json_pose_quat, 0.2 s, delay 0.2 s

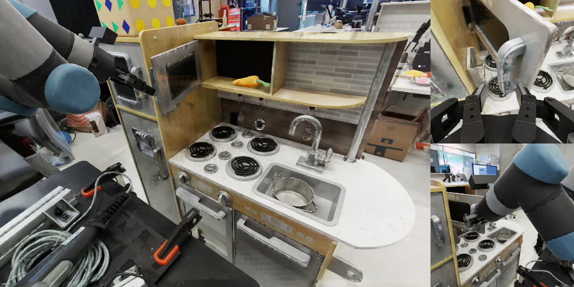R 515 198 389, 76 -9 -64, -12 -99 1, 42. Camera 195 -331 571, 63 55 -54, 63 -78 -5
{"arm": {"position": [0.515, 0.198, 0.389], "rotation": [0.027, 0.904, -0.051, 0.423], "gripper": 0.042}}

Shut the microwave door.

{"arm": {"position": [0.529, 0.182, 0.387], "rotation": [0.020, 0.906, -0.044, 0.421]}}
